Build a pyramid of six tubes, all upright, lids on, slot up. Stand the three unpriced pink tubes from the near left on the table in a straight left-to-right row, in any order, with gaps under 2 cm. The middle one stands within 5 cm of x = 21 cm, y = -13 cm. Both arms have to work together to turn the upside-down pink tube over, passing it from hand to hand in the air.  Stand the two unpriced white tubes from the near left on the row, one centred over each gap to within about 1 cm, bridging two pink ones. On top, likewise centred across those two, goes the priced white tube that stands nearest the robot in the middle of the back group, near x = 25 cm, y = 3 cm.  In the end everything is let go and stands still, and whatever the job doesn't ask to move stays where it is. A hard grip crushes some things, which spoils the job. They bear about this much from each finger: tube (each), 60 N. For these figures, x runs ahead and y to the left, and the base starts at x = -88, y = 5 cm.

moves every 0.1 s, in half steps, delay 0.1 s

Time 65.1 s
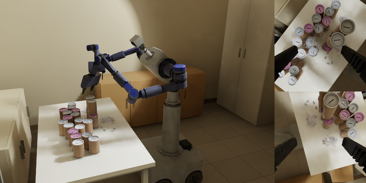C520 R412663766503591458400499492082e422651864 L406661682464590523556501583081e494651640

hold
L497512497501494498500e502510501
L490544486501480498500e509532503
L485582476500466500500e518562509
L487612466500454500500e529584514
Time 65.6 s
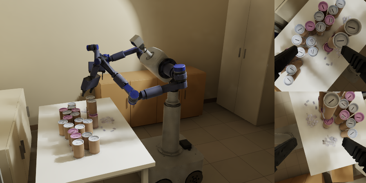C520 R412663766503591458400499492082e422651864 L405665681463591521550500587081e495654641

L492626463500448500500e538594518
L499632466499448502500e545596522
L507622468501450504500e549592524
L513604475500458506500e550580522
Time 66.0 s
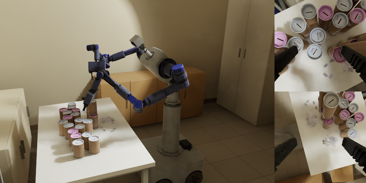C520 R412663766503591458400499492082e422651864 L403693672456590503508500600081e503674645

L516582480501468504500e543562517
L512548489501482503500e526536511
L505518498499494502500e511514504
hold
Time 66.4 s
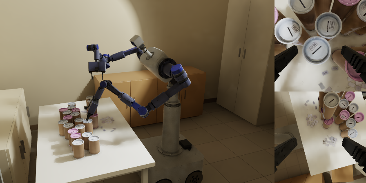C520 R412663766503591458400499492082e422651864 L405708668454589494488500599081e511686648

hold
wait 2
L500512494
L500522489
L500526487
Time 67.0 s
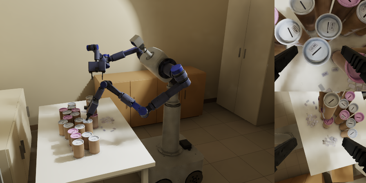C520 R412663766503591458400499492082e422651864 L405709668453588494488500599081e511687648

L500524487
L500526494
L501528498
L502528501
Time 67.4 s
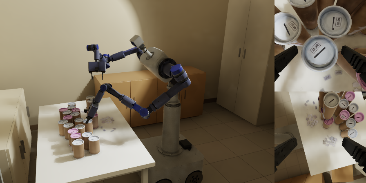C520 R412663766503591458400499492082e422651864 L404714666453588494488500599081e514689647

L500528500
L500528500
L500522500
L500510500500500500476
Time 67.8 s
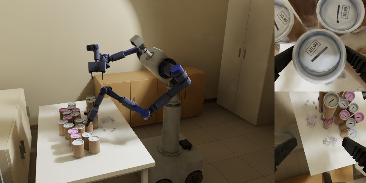C520 R412663766503591458400499492082e422651864 L404720666453588494488500599081e515691648

L500502500500500500476
L500500500500500500486
L502500501500500500486
L501500498500500500486
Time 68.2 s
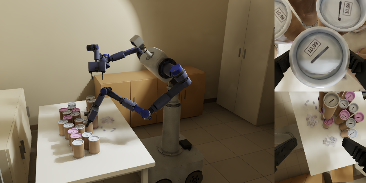C520 R412663766503591458400499492082e422651864 L404720666453588494487500599071e516691648

L507480498
L513456498
L509428499
L502404501500504500490
L499396502
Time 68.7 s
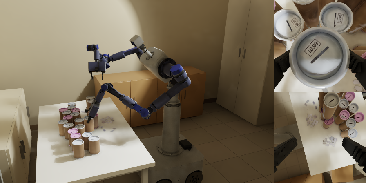C520 R412663766503591458400499492082e422651864 L407710665454588494488500599071e513688646

L499396504500504500490
L497396508500506500490
L497394508499506502490
L497394514
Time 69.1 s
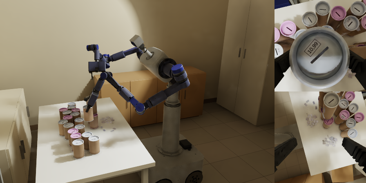C520 R412663766503591458400499492082e422651864 L407688666454589496492500600071e505677646

L498396518500504500490
L498402531500506500490
L497406544499506502490
L499446527
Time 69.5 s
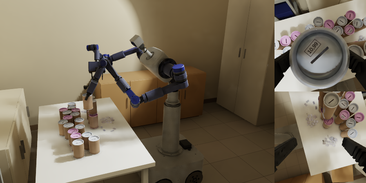C520 R412663766503591458400499492082e422651864 L406666672453588497496501600071e497665648

L500486506
hold
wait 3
L492498576502512501490e488488530
L490494715502536501490e469464582
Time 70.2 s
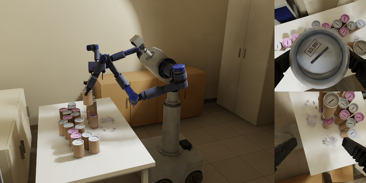C520 R412663766503591458400499492082e422651864 L406662677453588499498500600071e494660651

L499494737500540500490e469460595
L504496618498520499490e484478550
L502498524
hold
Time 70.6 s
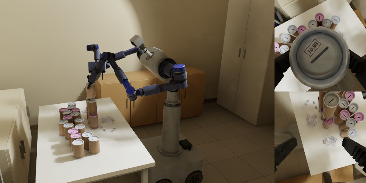C520 R412663767503591458400499492082e422651864 L406661711454588508518500598071e489655664

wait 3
L498512506
L494522511
L495524515
L495520513
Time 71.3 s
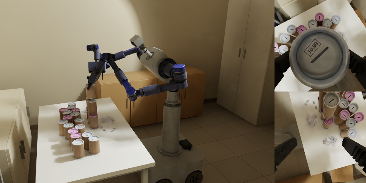C520 R412663766503591458400499492082e422651864 L405663712454588508518500598071e490656664

L498516506
L500514500
L500508500500498500514
L500504500500498500511
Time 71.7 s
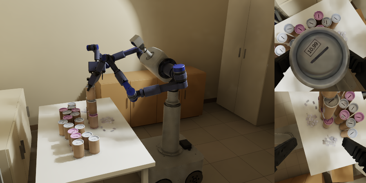C520 R412663766503591458400499492082e422651864 L404667713454588508517500598073e490658665

L500502500500500500506
hold
hold
hold
